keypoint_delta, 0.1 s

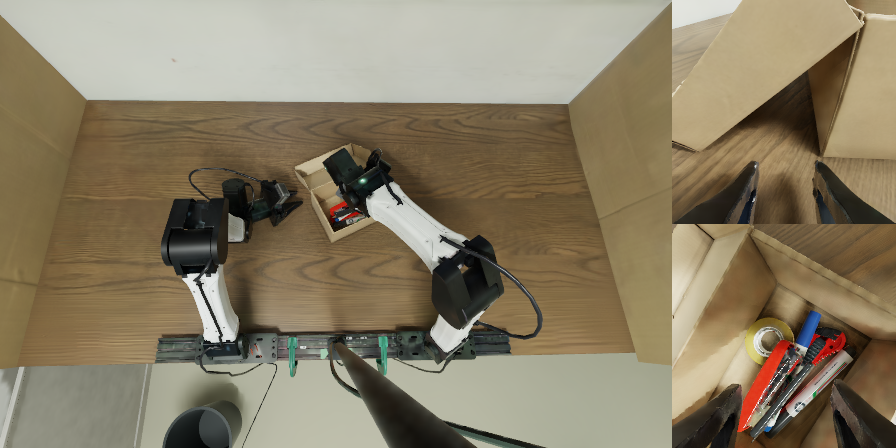R 95 779 345, 13 90 42, 85 11 -51, 49. L -87 874 369, 86 29 43, 46 -2 -89, 29. Camera 903, 3 95 32, 100 -3 0

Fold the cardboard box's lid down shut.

R528483489480489512502484540 L500500500502500496498500504
